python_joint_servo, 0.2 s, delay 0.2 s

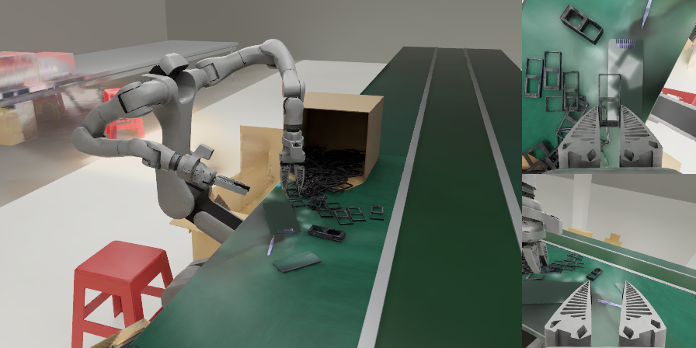R joints -151 5 15 -165 -10 -21 27, 373 -234 187, 93 15 -33, 24 -94 23, 74. L joints -30 27 125 -100 -109 60 -2, 458 67 84, 3 -8 -100, -89 -45 1, 48. Camera 946 -1674 810, -31 89 -34, 94 33 0
right.servo_j([-2.629, 0.090, 0.256, -2.884, -0.169, -0.371, 0.466])
right.gripper.move(0.074)
left.servo_j([-0.526, 0.463, 2.176, -1.744, -1.899, 1.043, -0.027])
left.gripper.move(0.048)

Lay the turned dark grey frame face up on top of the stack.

right.servo_j([-2.167, -0.181, 0.495, -2.460, 0.229, -0.254, 0.924])
right.gripper.move(0.073)
left.servo_j([-0.626, 0.891, 2.210, -2.009, -1.316, 0.690, -0.516])
left.gripper.move(0.041)
